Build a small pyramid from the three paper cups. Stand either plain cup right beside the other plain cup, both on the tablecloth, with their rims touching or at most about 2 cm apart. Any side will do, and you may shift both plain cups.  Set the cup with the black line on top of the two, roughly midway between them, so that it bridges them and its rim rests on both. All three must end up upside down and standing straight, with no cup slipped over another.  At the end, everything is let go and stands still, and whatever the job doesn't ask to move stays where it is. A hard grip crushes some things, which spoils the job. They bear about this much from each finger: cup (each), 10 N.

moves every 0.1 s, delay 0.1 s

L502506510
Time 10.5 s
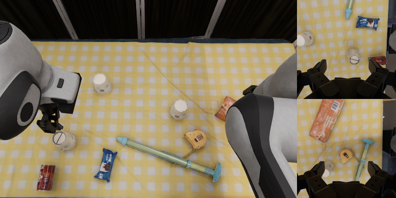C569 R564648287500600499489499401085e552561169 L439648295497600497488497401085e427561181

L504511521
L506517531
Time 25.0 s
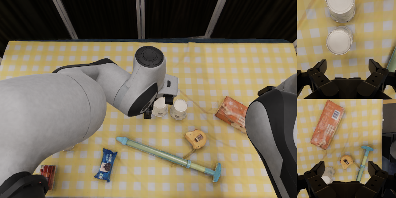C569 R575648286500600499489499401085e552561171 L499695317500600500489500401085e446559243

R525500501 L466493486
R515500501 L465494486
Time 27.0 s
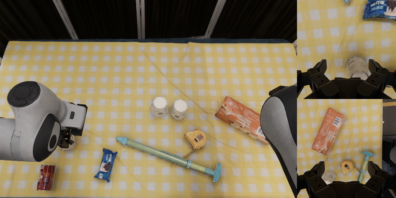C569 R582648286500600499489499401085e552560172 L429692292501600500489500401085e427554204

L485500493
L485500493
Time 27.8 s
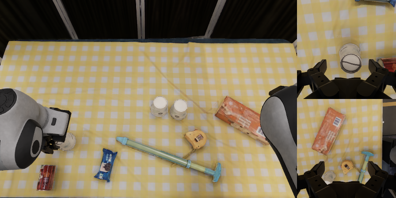C569 R582648286500600499489499401085e552560172 L420692288500600500489500401085e426555199

L492500496
L493499496
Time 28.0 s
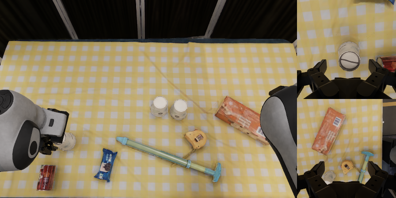C569 R582648286500600499489499401085e552560172 L418692288500600500489500401085e426555199

L495499497
L498499497
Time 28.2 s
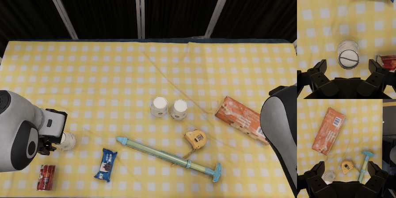C569 R582648286500600499489499401085e552560172 L417692288501600500489501401085e426555199

L499500498
L499500498
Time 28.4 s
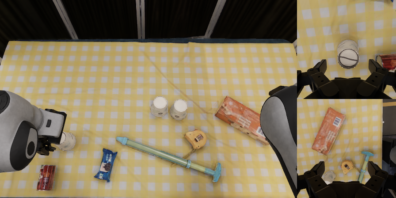C569 R582648286500600499489499401085e552560172 L417692287500600500489500401085e426555198

hold
hold
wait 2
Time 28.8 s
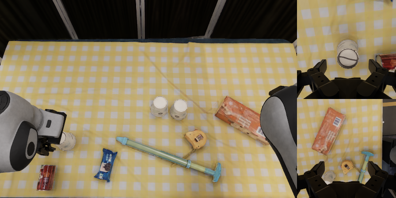C569 R582648286500600499489499401085e552560172 L417692287500600500489500401085e426555198

hold
hold
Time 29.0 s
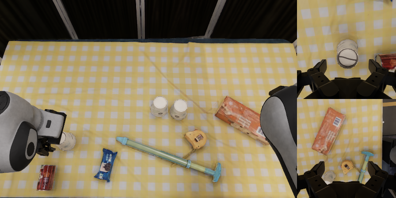C569 R582648286500600499489499401085e552560172 L417692287500600500489500401085e427555198

L500508500500500500489
L501516500500500500489
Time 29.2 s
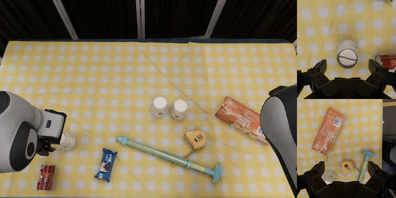C569 R582648286500600499489499401085e552560172 L417692287500600500489500401082e426555200

L500514501500500500492
L500512502
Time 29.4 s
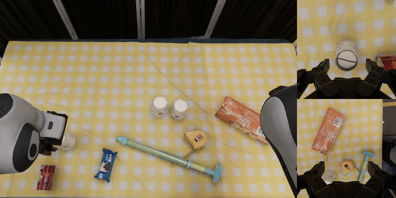C569 R582648286500600499489499401085e552560172 L417697286500600500489500401073e426554203

L500509502
L500513501
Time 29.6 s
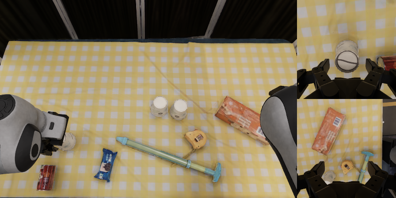C569 R582648286500600499489499401085e552560172 L417698287500600500489500401074e426554206

L501512501
L501509502
